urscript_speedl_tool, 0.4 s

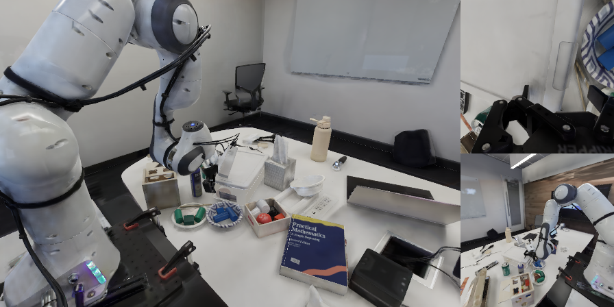R -70 554 811, 16 91 38, -29 41 -86, 88. Camera 658, -1 45 89, 100 3 0

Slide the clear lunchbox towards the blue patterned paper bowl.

speedl(in_tool([0.000, -0.090, -0.139, 0.00, 0.01, -0.01]), a=5)
rq_move(0)
